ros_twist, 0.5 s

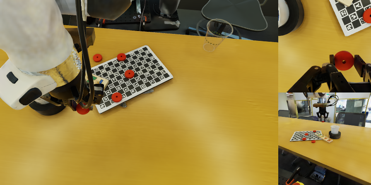R 730 -50 138, 2 -3 -100, -4 100 -3, 36. Camera 894 95 543, -44 1 -90, 1 100 1

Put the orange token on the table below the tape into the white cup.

twist: {linear: {x: -0.085, y: -0.229, z: 0.039}, angular: {x: 0.00, y: -0.01, z: -0.01}}
gripper: {position: 0.000}
